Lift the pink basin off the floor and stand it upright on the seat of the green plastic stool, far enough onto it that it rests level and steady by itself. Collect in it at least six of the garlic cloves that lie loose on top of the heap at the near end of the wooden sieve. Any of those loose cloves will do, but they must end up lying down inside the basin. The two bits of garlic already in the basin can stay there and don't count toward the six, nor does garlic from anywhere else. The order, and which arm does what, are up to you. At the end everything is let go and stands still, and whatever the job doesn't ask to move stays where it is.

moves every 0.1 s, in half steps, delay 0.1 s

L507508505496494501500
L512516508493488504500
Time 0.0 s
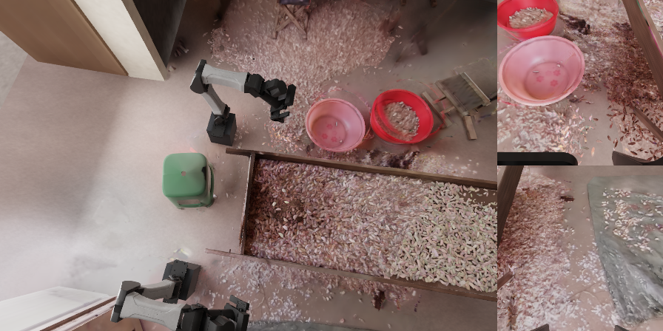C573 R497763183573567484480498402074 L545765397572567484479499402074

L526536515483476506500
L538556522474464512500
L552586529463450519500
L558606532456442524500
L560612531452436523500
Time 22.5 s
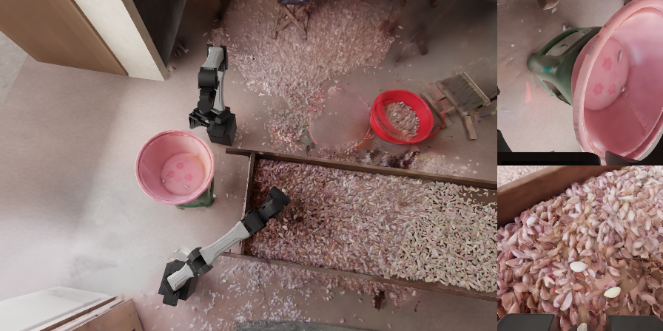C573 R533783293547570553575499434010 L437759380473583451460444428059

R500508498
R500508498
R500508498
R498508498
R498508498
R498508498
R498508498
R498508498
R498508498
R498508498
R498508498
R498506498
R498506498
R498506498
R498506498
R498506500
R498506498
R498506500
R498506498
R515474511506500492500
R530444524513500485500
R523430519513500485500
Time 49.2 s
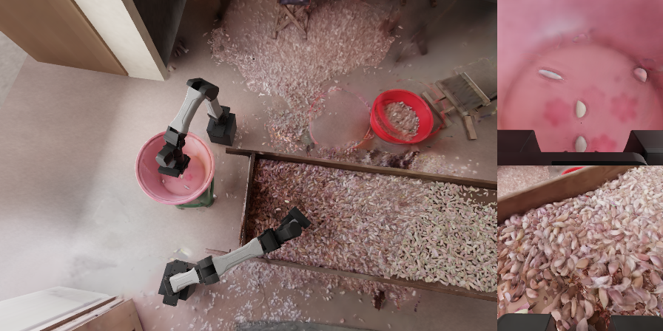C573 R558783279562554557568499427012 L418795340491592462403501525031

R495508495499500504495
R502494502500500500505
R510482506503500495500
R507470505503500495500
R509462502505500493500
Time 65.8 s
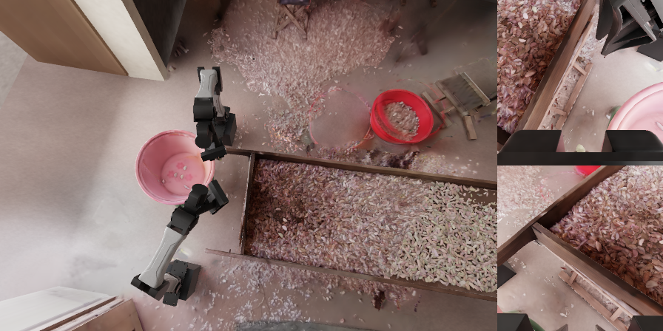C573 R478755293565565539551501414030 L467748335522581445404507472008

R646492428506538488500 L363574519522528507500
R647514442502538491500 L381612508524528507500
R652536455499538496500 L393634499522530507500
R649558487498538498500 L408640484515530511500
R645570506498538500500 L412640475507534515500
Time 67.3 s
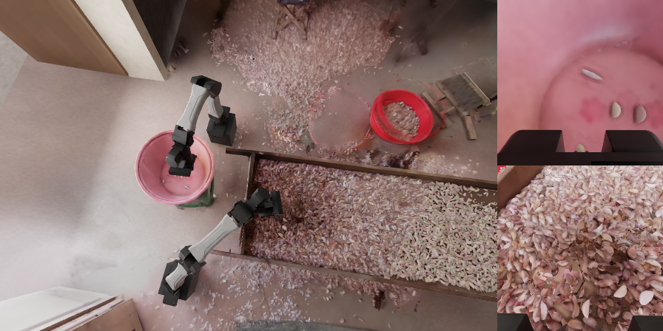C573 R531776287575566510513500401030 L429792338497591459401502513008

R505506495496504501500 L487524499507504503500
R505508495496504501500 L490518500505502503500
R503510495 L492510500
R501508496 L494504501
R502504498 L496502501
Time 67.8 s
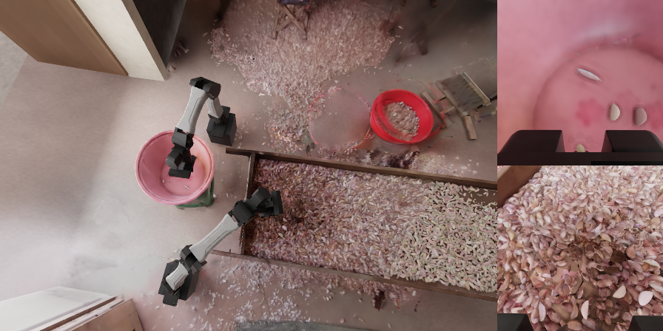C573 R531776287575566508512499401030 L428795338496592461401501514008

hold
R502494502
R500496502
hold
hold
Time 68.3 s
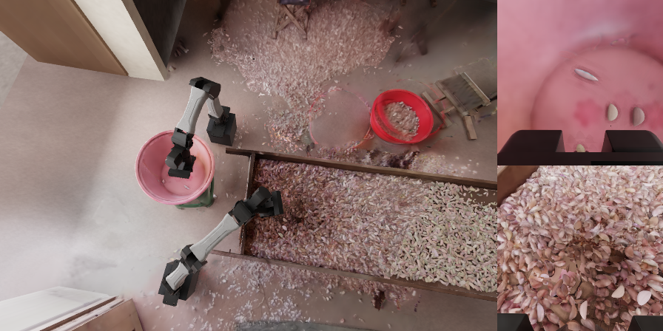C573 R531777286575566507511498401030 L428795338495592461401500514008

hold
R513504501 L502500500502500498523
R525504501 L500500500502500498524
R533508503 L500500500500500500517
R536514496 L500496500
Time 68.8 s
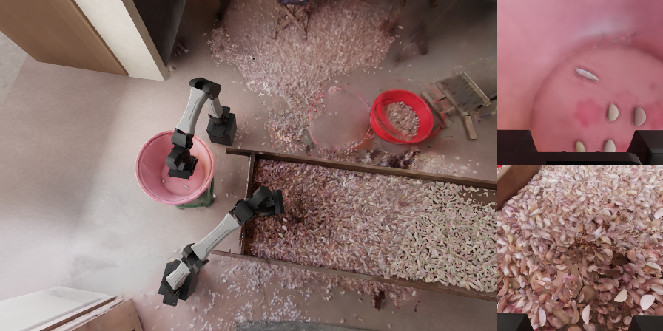C573 R533776288576565507510499401030 L428796338495592461401501514033

R523522493 L500494500
R511528493497496505500 L502494500
R500530498497496505500 L502494500
R497532503499494504500 L502494500
R497522505500494502500 L502494500
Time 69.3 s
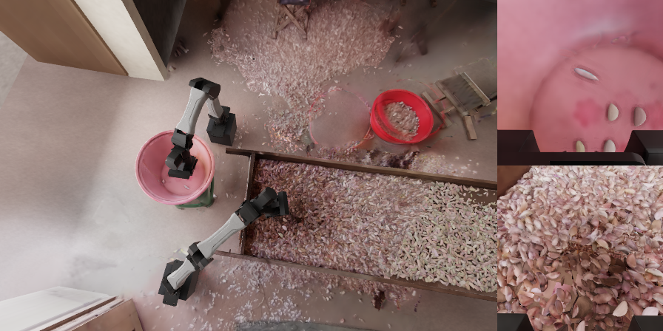C573 R537781286575566504508497400030 L428796338495592461401501514032

R500506508503494497500 L502494500
R497504505502494500500 L502494500
R495504503 L502494500
R493504504 L500494500
R492504502 L500496500
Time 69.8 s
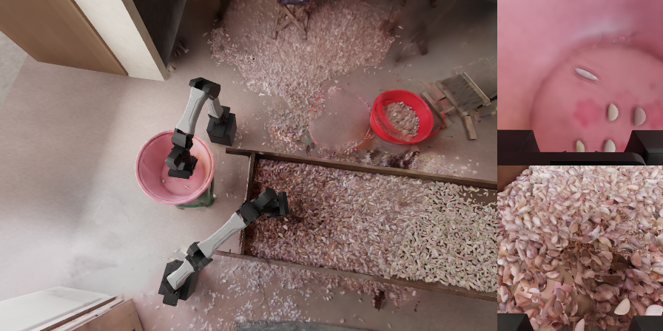C573 R538783286576565505509498400030 L428795338495592461401501514032

R492506502
R492504502
R492504502501494504495
R492504502501496504495
R492504500499496504490
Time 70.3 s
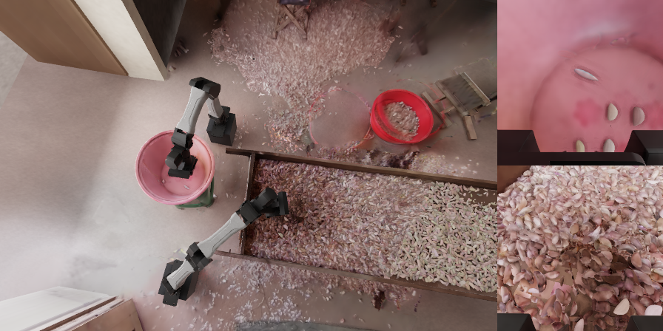C573 R538783287576565506509498400026 L428795338495592461401501514032

R492504500501496504490
R492504500499498504495
R492504502501498504494
R496504499498500502492
R497504497498500502495
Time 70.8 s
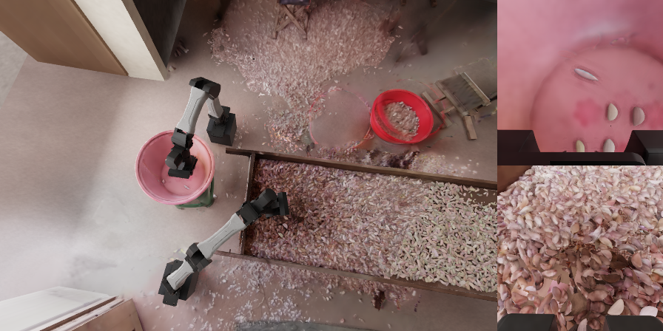C573 R538783286576565507510498401008 L428795338495592461401501514032

R498504498498502502495
R498504498498502500495
R498502498498502500495
R507490503502502498505
R512476510505500493500
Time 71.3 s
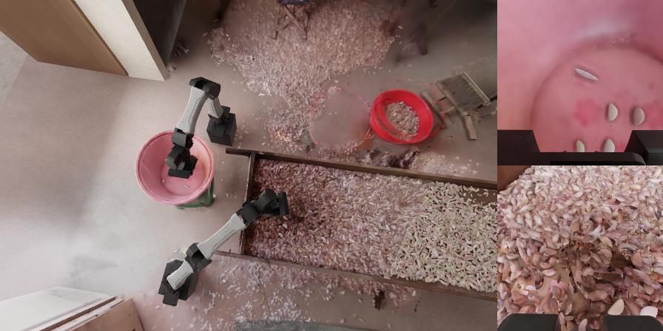C573 R538783286575566507511498401007 L428795338495592461401501514032

R510466508506500492500
R512460508506502490500
R509456504506502490500
R509454504506502488500
R510462506506502490500
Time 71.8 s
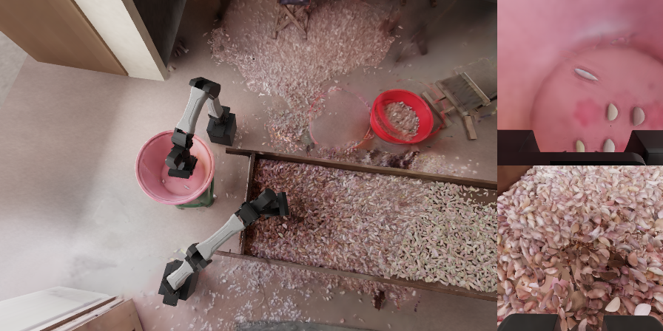C573 R537780286574567507511498401007 L428795338495592461401501514032

R509460504506502490500
R509452504508502488500
R509454504508502488500
R507454503508502488500
R507452505508502488500
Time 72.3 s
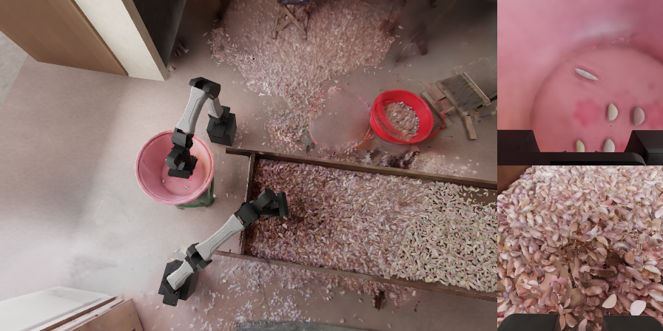C573 R535779285573568507511497401007 L428795338495592461401501514032

R510452506509502486500
R512450508509502486500
R512450510509502486500
R512450510509502486500
R514448509511502483500
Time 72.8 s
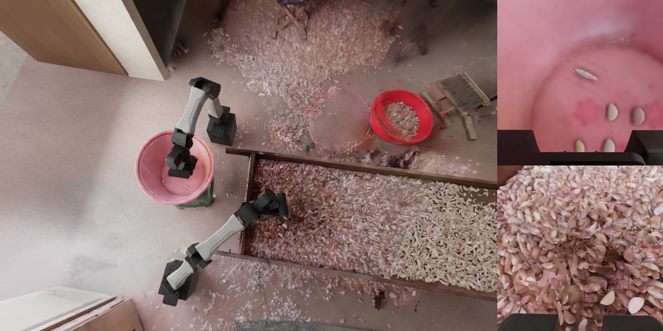C573 R535779284572569506511497401007 L428795338495592461401501514032

R514454509509502486500
R512462508508502488500
R509470504506502490500
R506480501503502493500
R504488499
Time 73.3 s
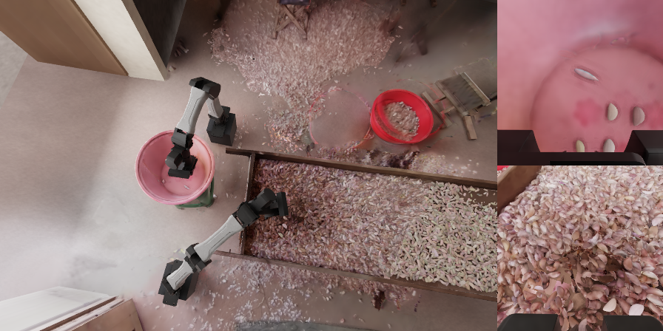C573 R536775286576565509511500401007 L428795338495592461401501514032

R502496498
hold
R500504500
R500504500
R500506500
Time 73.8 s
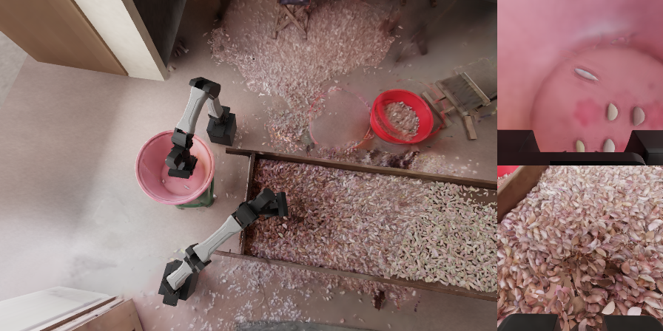C573 R537772286577563508510501401007 L428795338495592461401501514032

R498512498
R498514498
R498514498
R498514498
R498514498
R498514498
R498512498
R498512498
R498512498
R500512500
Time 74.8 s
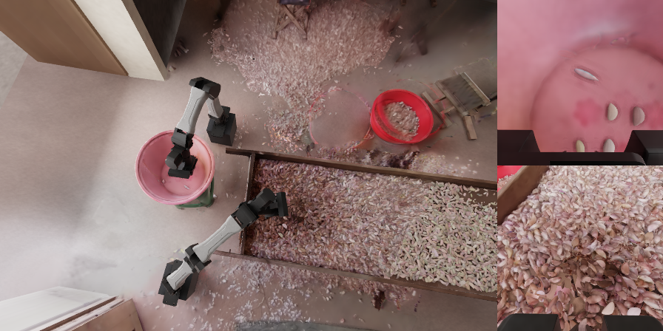C573 R537772286577563508510501401007 L428795338495592461401501514032

R500510500
R500504500
R500504500
R493498489502500500500 L506484501
R487488478 L512470499
R468460456505500493500 L524434499498498498500
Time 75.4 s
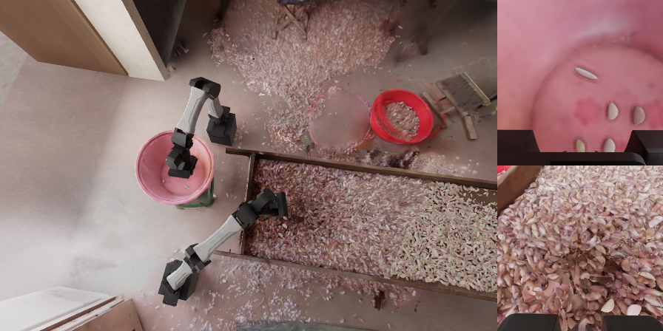C573 R535776284575566507510498401007 L428795338495592461401501514032

R461410443514500482500 L534404494494494499500
R436366436517488478500 L551370497489486496500
R425342439521478475500 L562354502486480493500
R406354466517468478500 L579356507486476491500
R387382491513464485500 L596364509487472489500
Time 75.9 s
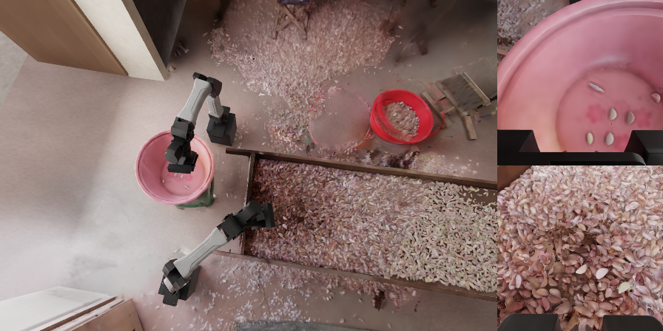C573 R520768272575565510515497401007 L433772335496588453400500508032

R378418530508460492500 L620388506491468486500
R365446563503458497500 L636404502493468485500
R360468581499458504500 L652438494493470485500
R360478581497460507500 L660464484493472485500
R365476575496464509500 L663496476493476485500
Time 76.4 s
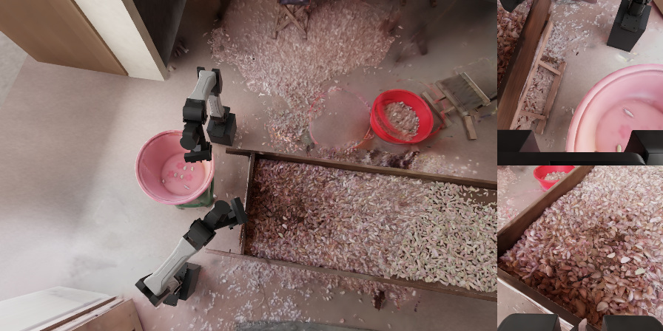C573 R498754278574560529537500407007 L454749332509581442401502487032

R369464573498466509500 L656508465489480488500
R372452576502468508500 L653514449483482489500
R376462579498470511500 L651520441479482490500
R376484579491470514500 L653522435479484488500
R376496577487470515500 L656526428477484489500
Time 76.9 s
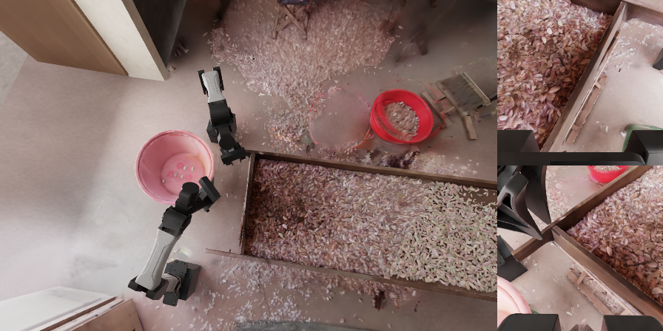C573 R467747299560564548563500422007 L491749330530575441408507462032

R373510574483470516500 L659526425477482489500
R372518570483470516500 L662526427477482491500
R380546566481468517500 L658530417475480489500
R388574560479468517500 L656528409475480489500
R409608549477468515500 L636530385472480486500
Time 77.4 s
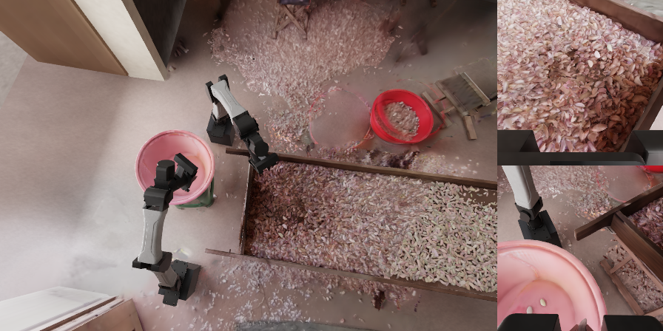C573 R444749316545571554577499437007 L519755322542569441415506447032

R425622550479466515500 L622534368470478486500
R445634545483464514500 L587548351468474487500
R459640552487462513500 L561558343469470489500
R469628554492466512500 L526556353475474489500
R472612558496470511500 L506548363479482490500
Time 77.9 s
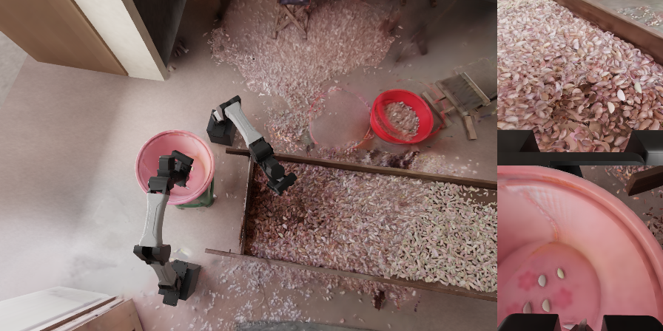C573 R429778321526586543589495456007 L540768297554559440424503435032

R477580552504480509500 L503530395484486493500
R481558545508486506500 L509520420486486493500
R485534534509492504500 L513514450490488494500
R489518531509494502500 L513516468495490495500
R492510526507496503500 L510518479498492498500
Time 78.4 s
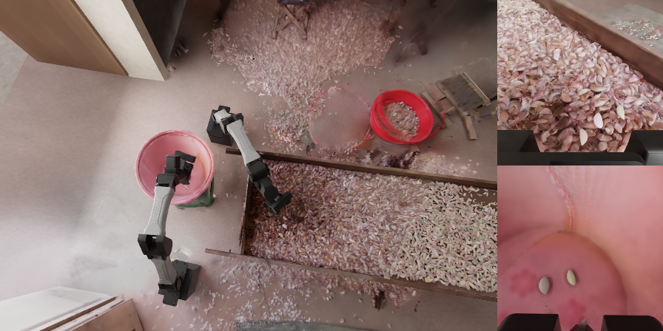C573 R426794326519589542593497464007 L539774280558553438427501432032

R494506520505496503500 L508518482498494498500
R496504517505496503500 L505518485
R496500517507496503500 L503520487
R496498517507498503500 L503522487
R497498515505498503500 L503522487
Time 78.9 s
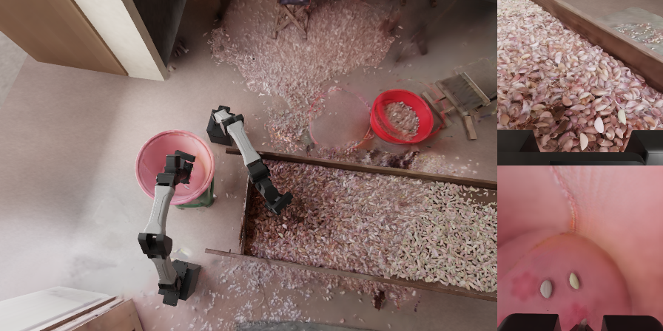C573 R426795327519588543593497464007 L540773280559552439428501431032

R496498511 L501520487
R498500509 L502512491
R500496508 L501500496
R502492508 L503490497
R503492505 L503488497
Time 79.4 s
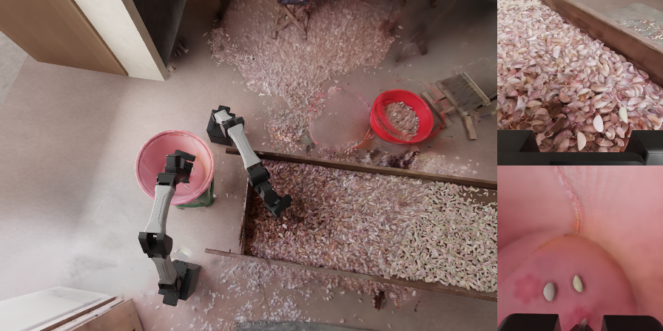C573 R425796328517588543594499465007 L539777278560553440429501430032

R502494502 L502492500
L500496500
hold
L499502504
L499504504
L499504504
L498502502
L499504504
L499504504
L498504502
L498504502
L498504502
L498504502
hold
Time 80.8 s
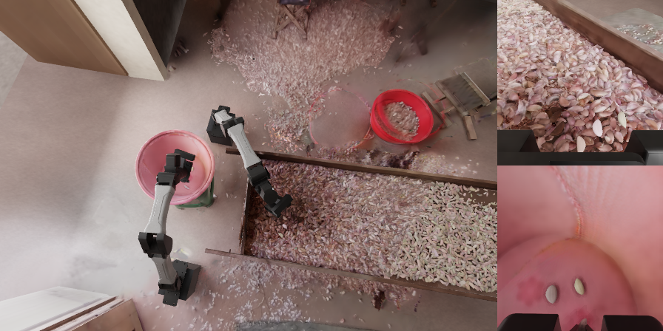C573 R425795329517588545594499465007 L540776278561551439429501430032

hold
hold
hold
R500500498500500500524 L508502492
R500500500500500500524 L516506482
R500500500500500500516 L525510474
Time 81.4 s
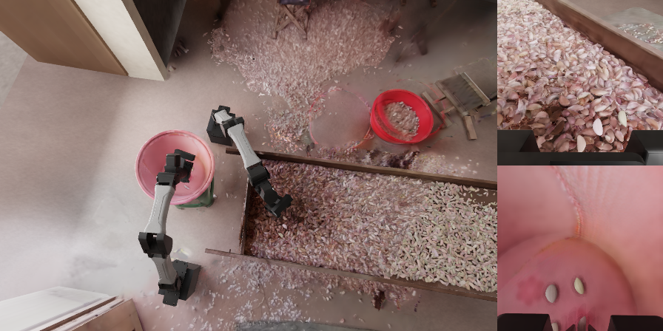C573 R425795329517588544594499465024 L540776277561551439429501430032

L528520471
L519538483
L511546493507502503500
L506546501507502503500
L508546500
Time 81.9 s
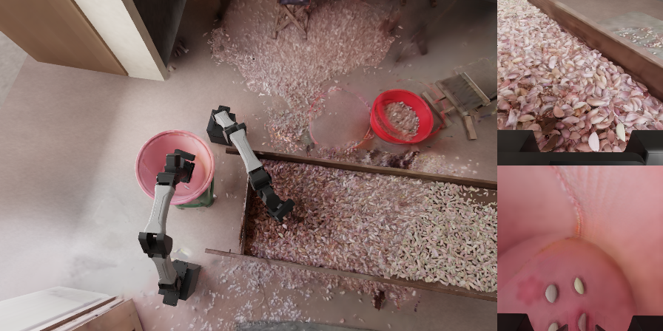C573 R425795329517588544594499465030 L542778273561551439429500430032

L508534498
L511518493
L509508496
L508510500
L507510503
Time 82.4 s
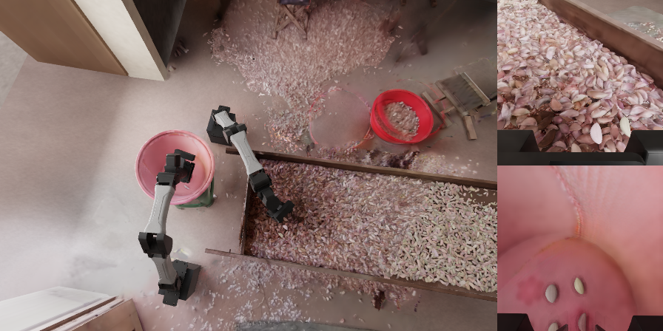C573 R425795329517588544594499465030 L542783272561551439429500430032

L505510505
L505510505
L504510507
L504510507502500502495
L504510507502500502495
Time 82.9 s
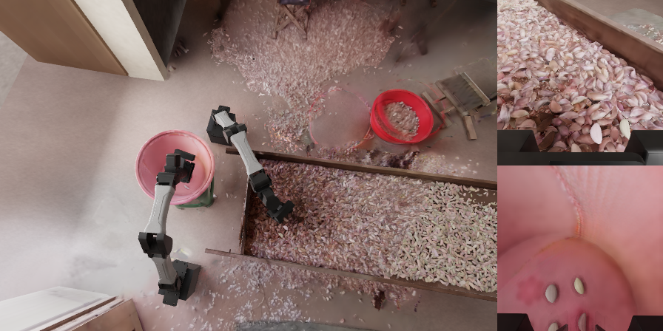C573 R425795329517588544594499465030 L543783272561550439429500430032

L502510508505500503490
L502510508505500503490
L499510506504500501490
L502510508506498501495
L499510506504500501493
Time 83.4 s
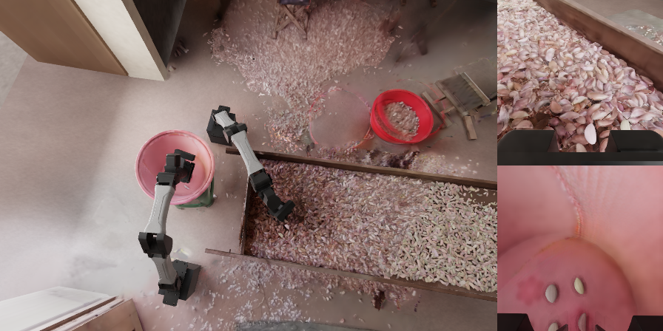C573 R425795329517588544594499465030 L543783272560550438428499430011

L499510506504498501495
L499510506504498501495
L499508506504498501495
L504494499500498498505
L508482490495498497500
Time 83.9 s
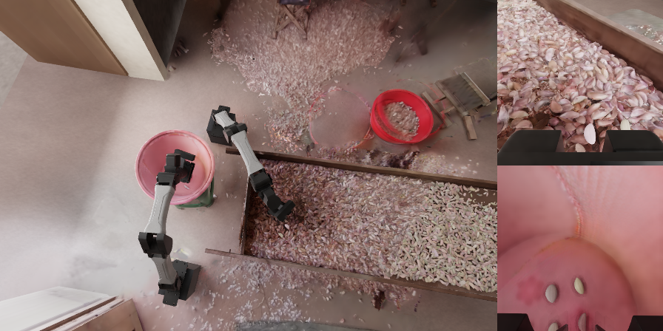C573 R425795329517588544594499465030 L543783272560550438428499430008

L507470494
L505462495495498495500
L504454491490500494500
L503448487488500492500
L505444485486500493500
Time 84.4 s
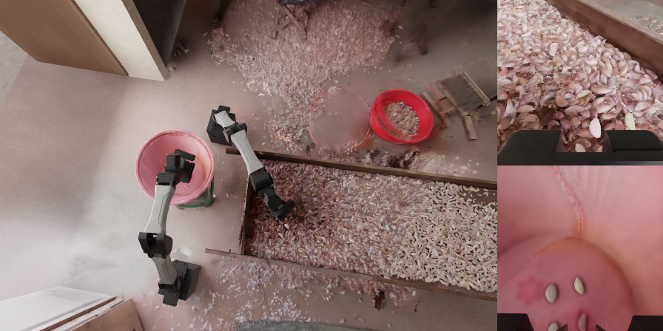C573 R425795329517588544594499465030 L543783275559554441429501430008

L503440485484500491500
L502434483482500492500
L502430483479500490500
L502426483479500490500
L502426483479500490500
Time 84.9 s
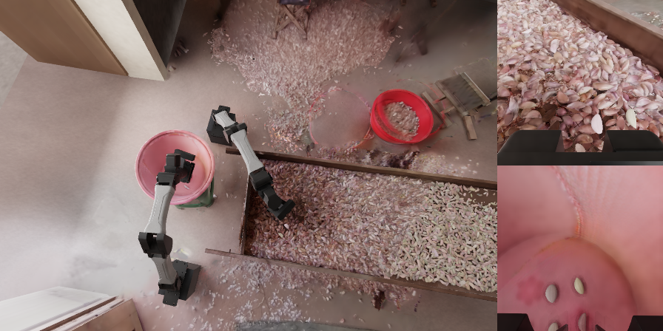C573 R425795329517588544594499465030 L542783276559556442429503430008

L502426483479500490500
L502426483479500490500
L502426483479500490500
L502426483479500490500
L502428483479500490500
L502436483482502492500
L502450483484502493500
L503472485488502494500
L501492487493502497500
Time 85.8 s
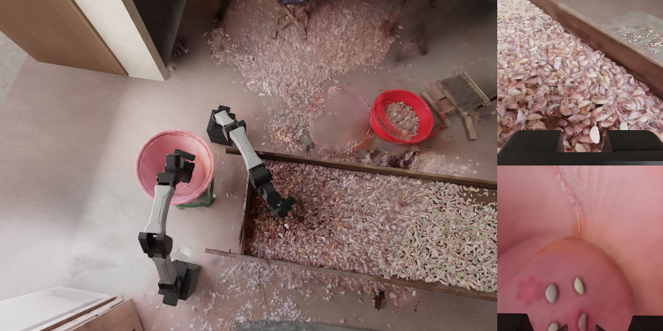C573 R425795329517588544594499465030 L543774275561550439429500429008

L499506494
L498514498
L496518501
L497518503
L497516503
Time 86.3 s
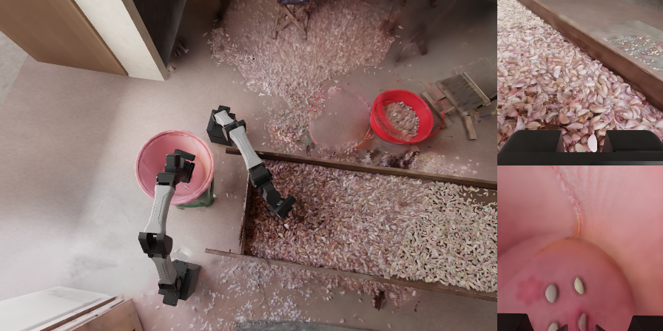C573 R425795329517588544594499465030 L544772274562547437429499430008

L496508501
hold
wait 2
R499486496502500500500 L494488510
R498470492504500499500 L489476517
R498436484508500498500 L473450533
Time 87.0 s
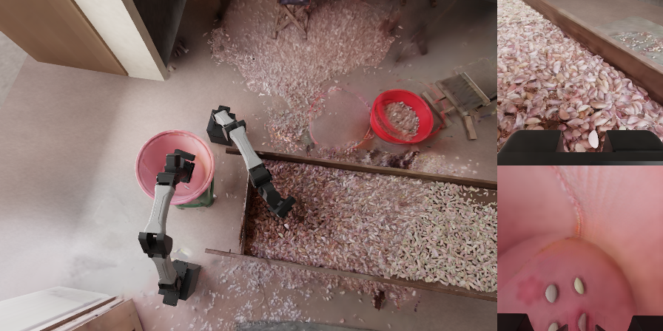C573 R425795329517588544594499465030 L543774275562548438429500430008

R499400476512500499500 L455428547
R499352467518500498500 L425420566507508503500
R498316464522500499500 L395418573511518504500
R493306450522500497500 L369440573519526504500
R488318431514500499500 L357466573526532506500
